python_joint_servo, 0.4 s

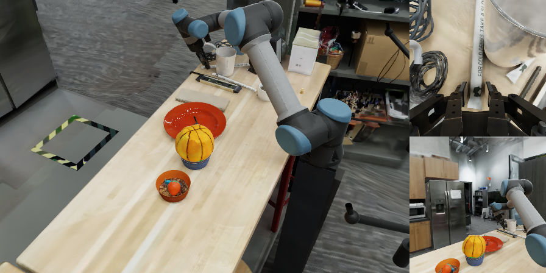R joints -212 -37 63 -105 -113 116, 653 -370 26, -36 -24 -90, -56 83 1, 29. Camera -32 1098 1051, 31 -66 -68, -90 -43 0
arm.servo_j([-3.708, -0.645, 1.092, -1.828, -1.967, 2.018])
arm.gripper.move(0.029)

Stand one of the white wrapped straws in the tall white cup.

arm.servo_j([-3.711, -0.661, 1.094, -1.835, -1.937, 2.002])
arm.gripper.move(0.000)
